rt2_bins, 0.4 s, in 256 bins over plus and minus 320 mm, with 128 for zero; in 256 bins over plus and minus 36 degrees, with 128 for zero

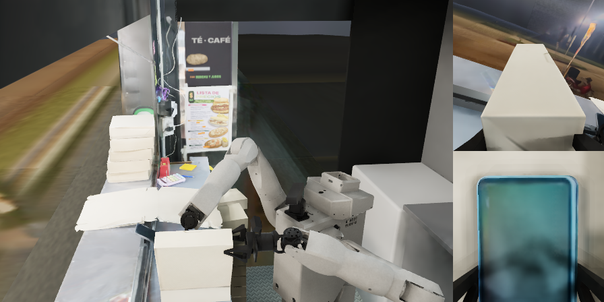R 617 18 18, 18 35 -92, 88 -47 -1, 84. L 592 221 258, 89 -45 0, -43 -84 34, 55. Base. Head -52 9. Camera 1194 1172 980, -50 -79 -34, -84 53 0

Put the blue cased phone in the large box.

0 128 129 129 129 128 129 36 128 129 128 127 129 128 104 128 128 128 128 128
